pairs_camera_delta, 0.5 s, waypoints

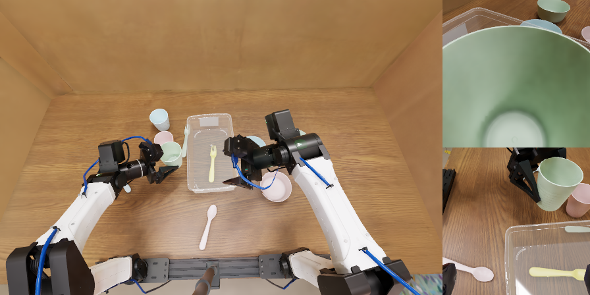R 17 53 583, -81 24 53, 2 -90 43, 92. L -173 44 713, 79 -21 57, 51 74 -44, 65. Camera 814, -1 -43 -90

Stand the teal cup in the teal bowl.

R: position x=+0 y=+1 z=+0 rotation rx=+0.4 ry=-0.2 rz=-0.3 grip=+1 | L: position x=+107 y=+44 z=-48 rotation rx=+5.5 ry=+12.3 rz=+21.8 grip=-41
